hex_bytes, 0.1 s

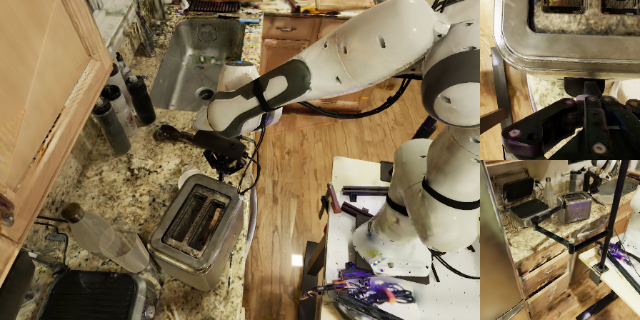R -55 761 463, -16 92 -36, -92 0 39, 0. Camera 934, 0 82 57, 100 0 0

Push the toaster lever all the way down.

7EB804848800800800FFF
